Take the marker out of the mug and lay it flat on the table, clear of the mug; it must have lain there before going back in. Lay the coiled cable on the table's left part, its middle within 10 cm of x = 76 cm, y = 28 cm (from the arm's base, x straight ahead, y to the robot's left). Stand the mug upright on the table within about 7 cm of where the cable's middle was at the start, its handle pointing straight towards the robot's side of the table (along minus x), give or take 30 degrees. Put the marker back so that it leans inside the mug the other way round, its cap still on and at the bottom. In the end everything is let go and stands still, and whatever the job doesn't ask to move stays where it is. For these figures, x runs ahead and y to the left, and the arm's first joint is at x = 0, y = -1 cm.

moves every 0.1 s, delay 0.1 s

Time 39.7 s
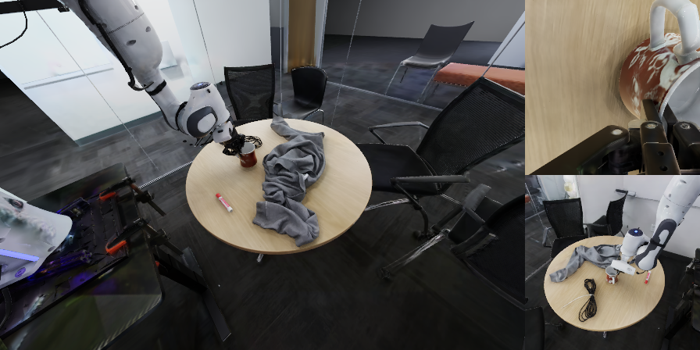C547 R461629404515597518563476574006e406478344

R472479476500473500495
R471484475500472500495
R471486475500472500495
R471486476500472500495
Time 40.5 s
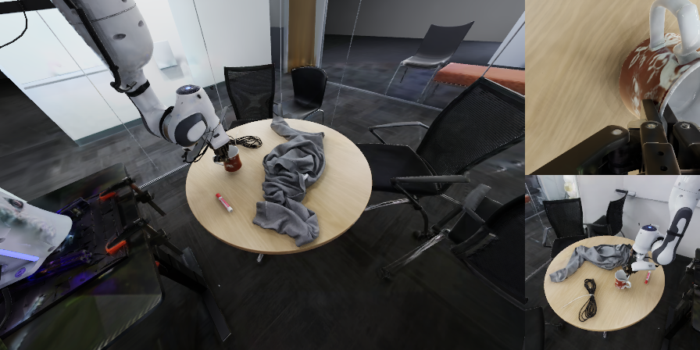C547 R446627393502597523515476596006e414471329

R473485477500472499495
R474488476500472499495
R474490476499472499495
R479497478499477499495
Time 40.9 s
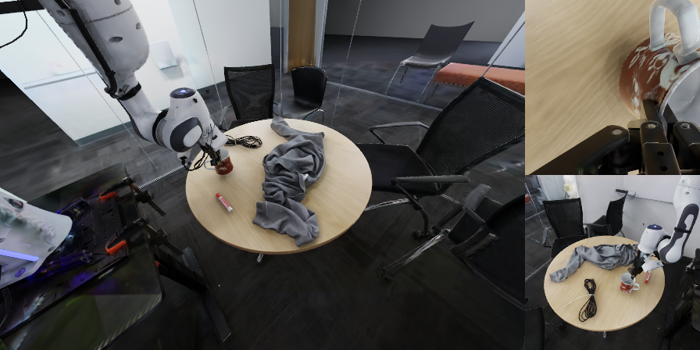C547 R438626387495597525484474595006e418470321

R484502482498482499495
R488506486498487499495
R492508492498492499495
R495509494498495499495
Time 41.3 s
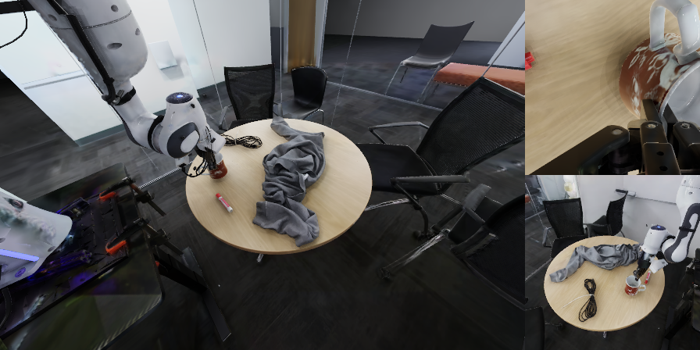C547 R434628384492597524471474592006e420471318

R498509496498497499495
R502509497498498498495
R504509499498498498495
R505509500499499497495
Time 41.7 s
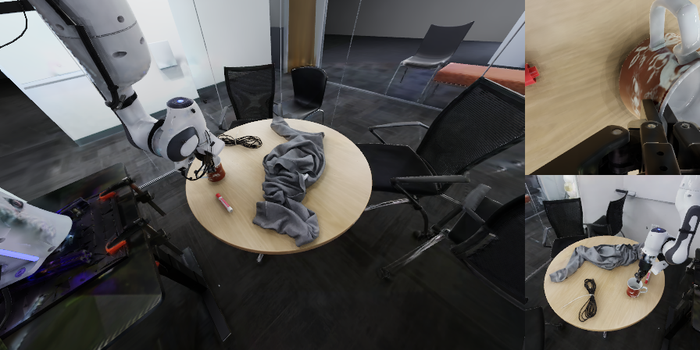C547 R432631382490597523469475592006e421473318

R506507502499499497495
R505504502
R505502502
R506500502
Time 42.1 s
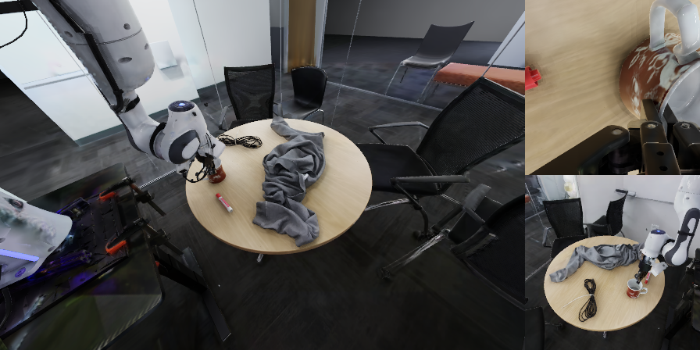C547 R432633382490597523469475592006e421474320

R506499501
R506499501
R504499501
R502499501
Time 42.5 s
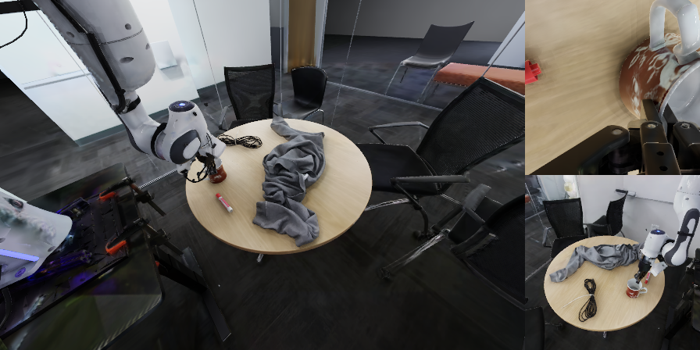C547 R433633382492597523467476591006e421475321

hold
hold
R500499498
R500499498
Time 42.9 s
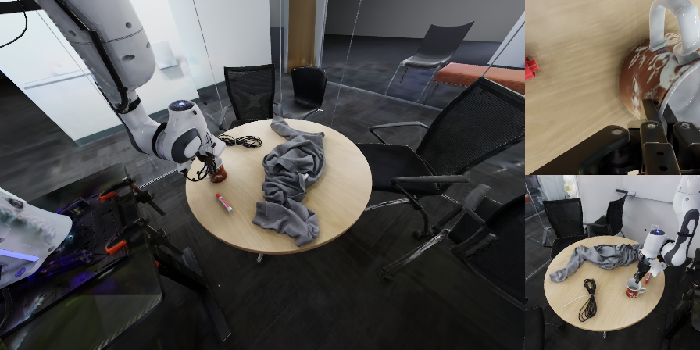C547 R433633383492597522467476591006e420475322

R500499498
R500499498
R500499498
R500499498
R499499498
R499499499
R499499499
R499499499
R499499499
R499499499
R499499499
R499499499
R499499499
R499499499
R499499499500500501535
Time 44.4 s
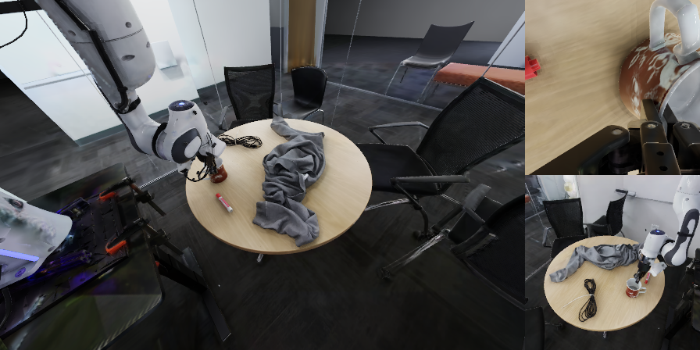C547 R433633383492597522468476592006e420474322

R499499499500500501535
R499499499500500501533
R498500499500499501523
R498501499500499501514
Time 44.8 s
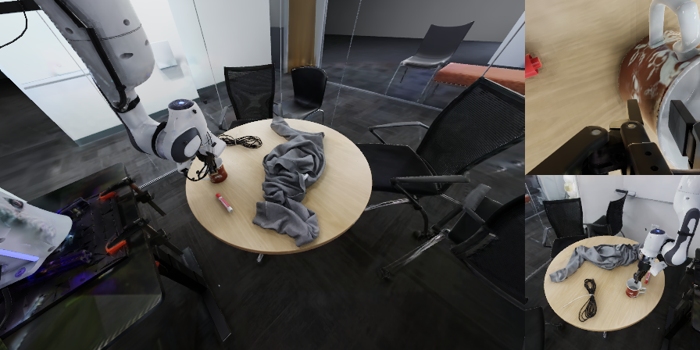C547 R434632383492597522468477592031e420474321

R498502500
R499502500
R500502501
R500502501
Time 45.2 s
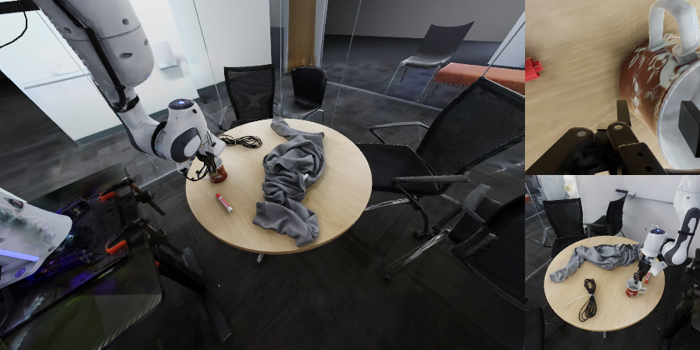C547 R433632382492597522468477592041e420474320

R500502501
R500502501
R500502501
R500502501
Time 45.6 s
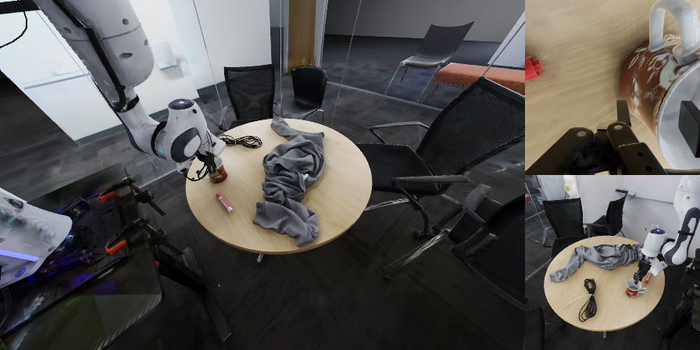C547 R433632382492597522467476591041e420474320

R501499500500503500500
R501495499499505501500
R502484497497510503500
R502474494495516505500
R504462491494522507500
R504454487493525508500
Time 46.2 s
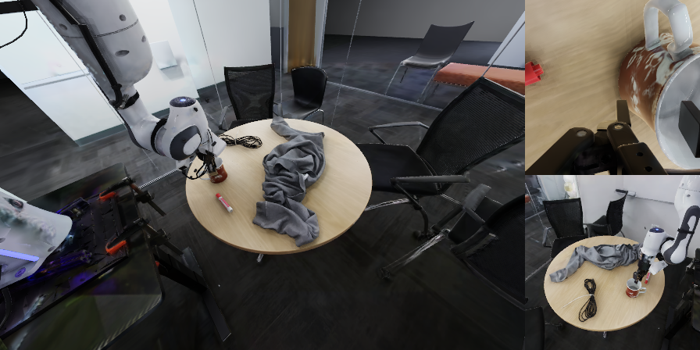C547 R433630382490597521475477594041e420472318

R507459479493527509500
R508467471493527509500
R511482464493528510500
R513493460494528510500
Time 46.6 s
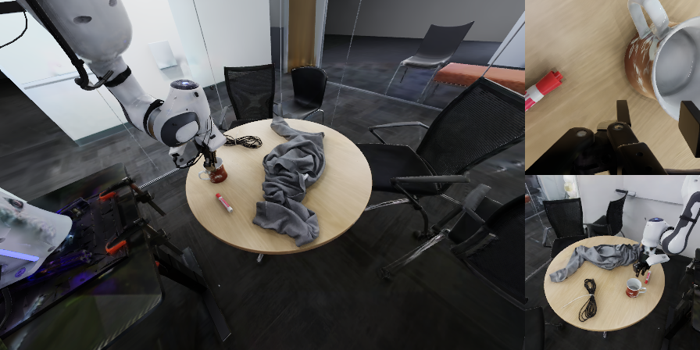C547 R436620377486597518499482598041e419464310

R515500459495528511500
R517503460496528511500
R518504462498528512500
R518506464499528512500
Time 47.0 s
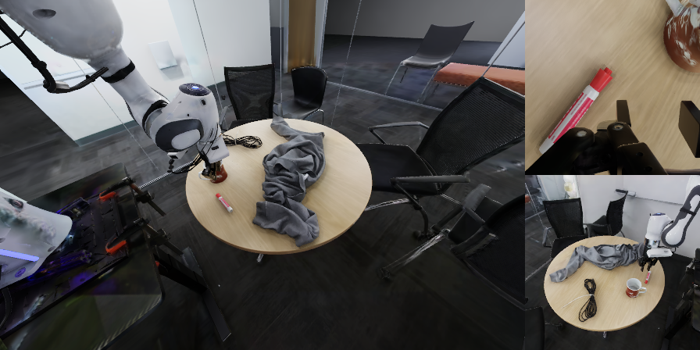C547 R442620362479596517529489595041e420463299

R518508465500528512500
R520509466500528512500
R521510470501527512500
R521509475502525511500
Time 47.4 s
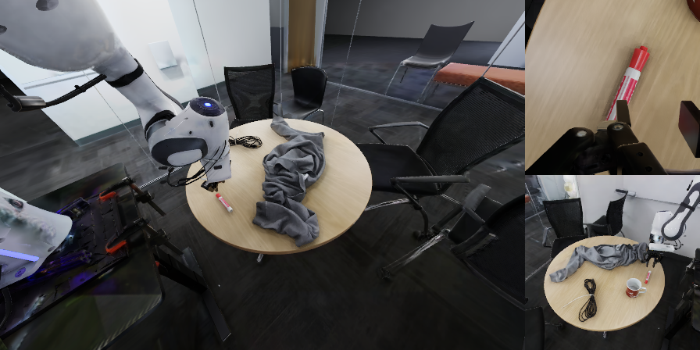C547 R447622348473594523552494585041e422465288

R519508481502522509500
R517507486502518508500
R514506491502515507500
R513505494502513506500
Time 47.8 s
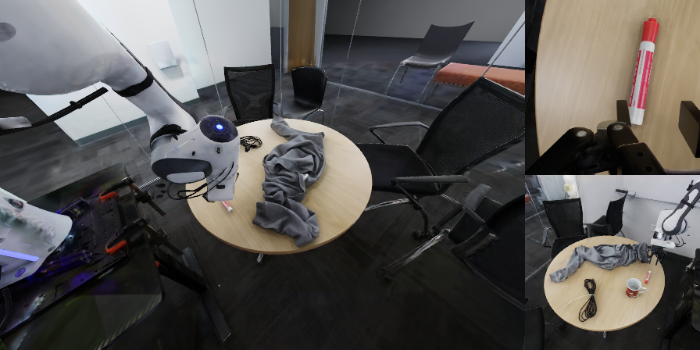C547 R450624341471591529565497576041e423467280

R512505496502511505500
R511504497501510504500
R510504498501508503500
R510504498501508503500
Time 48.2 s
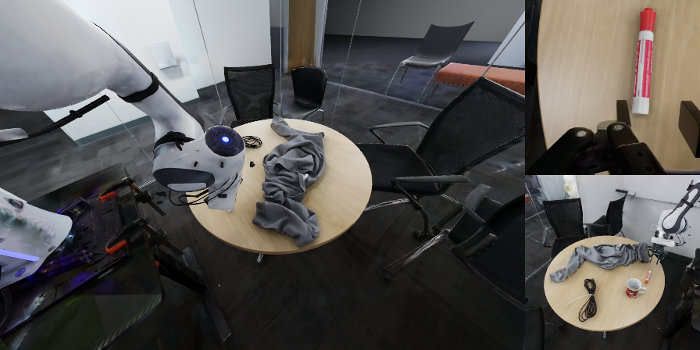C547 R452625338470590533571498570041e423469275

R510503497501508503500
R509503497501508503500
R508503498501506503500
R507503501500505502500
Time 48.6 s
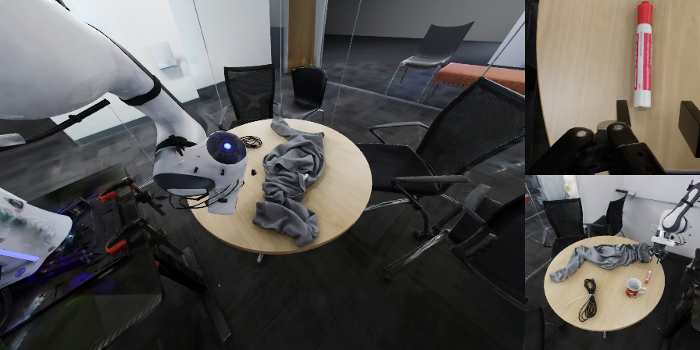C547 R453625337470589535574499567041e423470274

R506502503500504502500
R506502504500504502500
R506502504500504502500
R506502503500504501500
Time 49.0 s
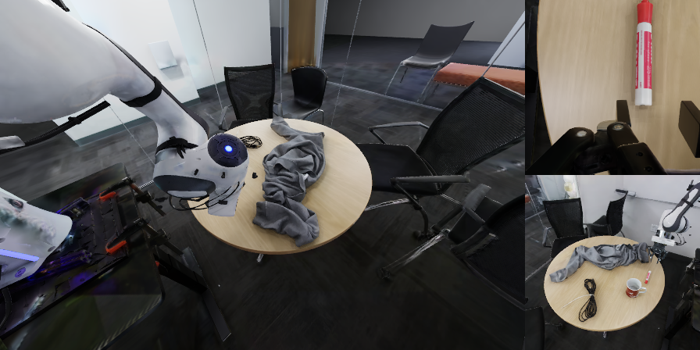C547 R453625336470588535575499566041e423470273

R505502503
R503502502
R502502502
hold
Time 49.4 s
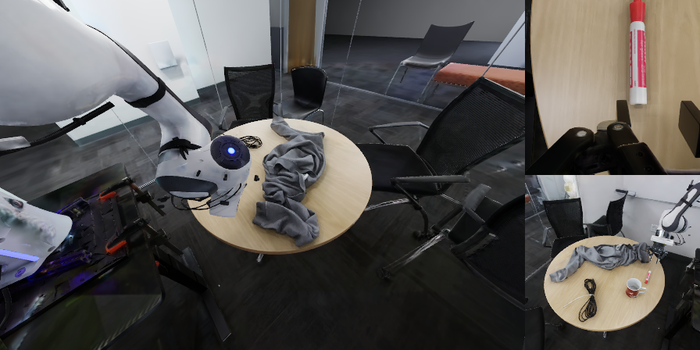C547 R455625337470588537577499564041e424471273

hold
hold
hold
R500500498
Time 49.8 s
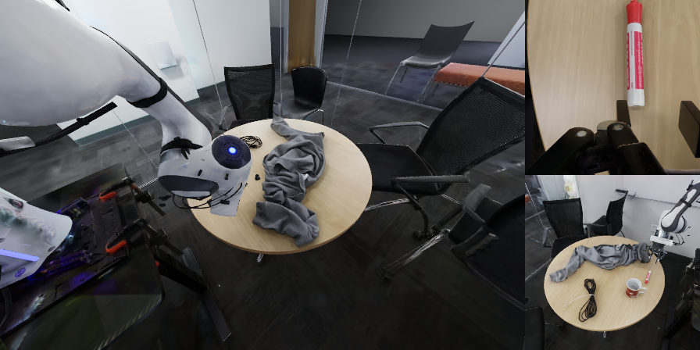C547 R455626338470588537577500563041e424472273

R500500497
R500500497
R500500497
R500500498
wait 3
R498504501
R497509503
R492522508
R489534514
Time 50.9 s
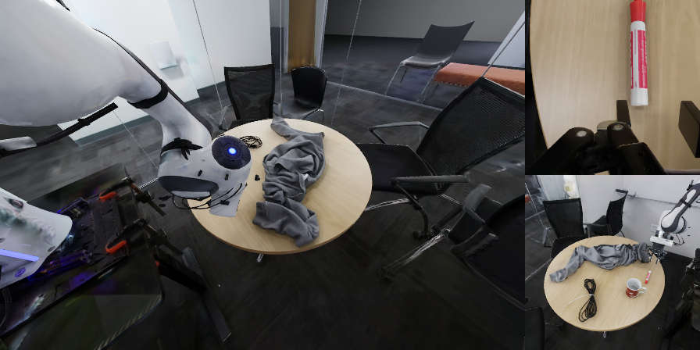C547 R454627337470588536577501564041e425472274

R490534515
R490539517
R492540518
R493541517
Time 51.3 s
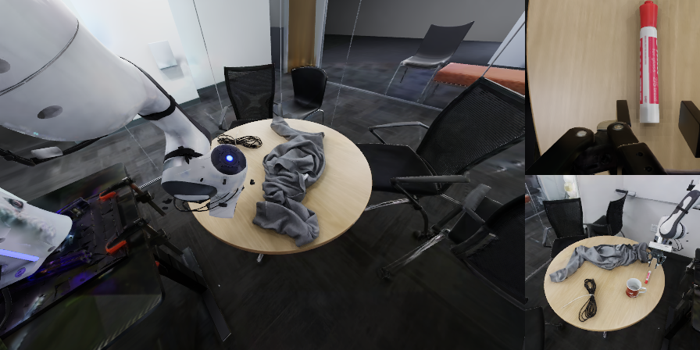C547 R450635340469588535576501564041e428478277

R493541518
R494536516
R495530514
R498521510
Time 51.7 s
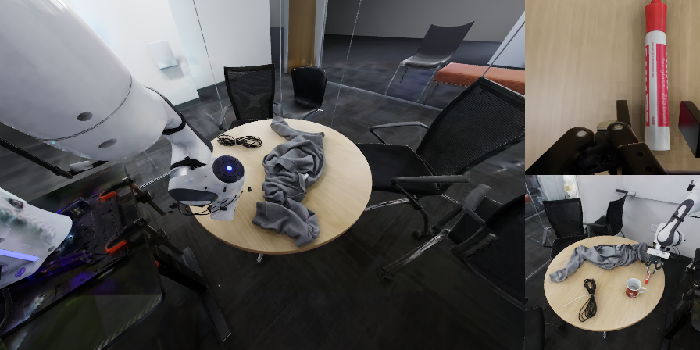C547 R447644344469588535576501564041e431486281

R501513507
R502508505
R503505504
R501504504
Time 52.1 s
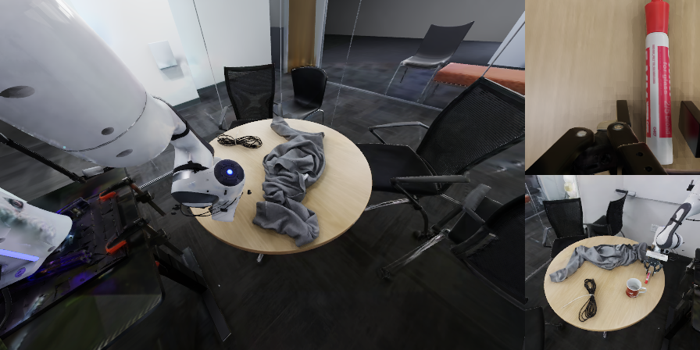C547 R447647345469588535577501564041e432489282

R500504504
R500504504
R499504503
R500502503501500500460
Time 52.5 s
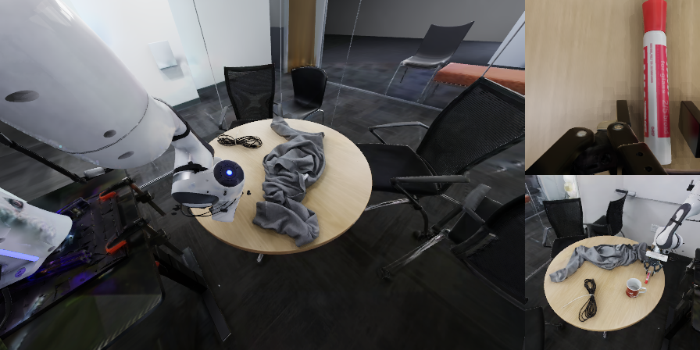C547 R447648346470588536577500564041e432490282

R500501502500499500460
R501499501500499500463
R501498501500499500473
R500498501500499500482
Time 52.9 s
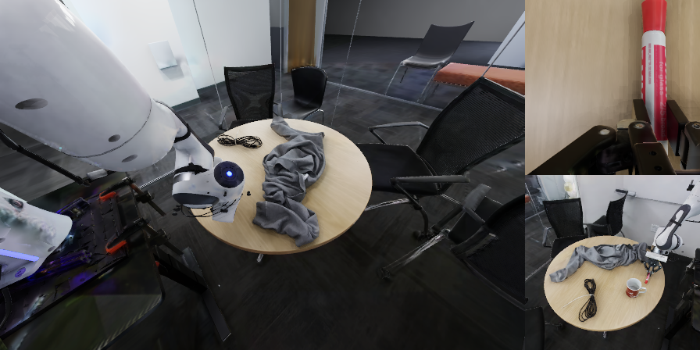C547 R447649346470588536577500564018e432491282

R499498500500500500483
R499499500500500501483
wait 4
R499492499498500499490
R499486499497500498490
R499466498492499493490
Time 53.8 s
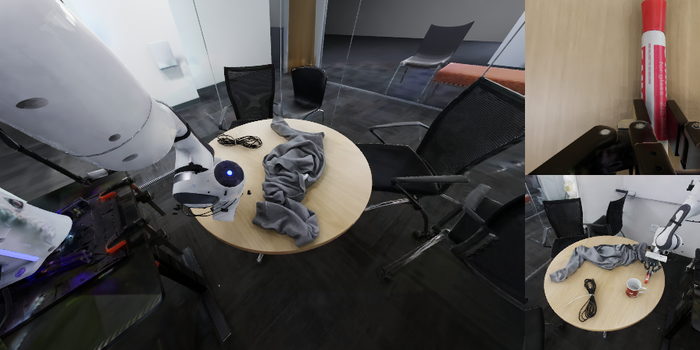C547 R447649347470588536577500563018e432490283

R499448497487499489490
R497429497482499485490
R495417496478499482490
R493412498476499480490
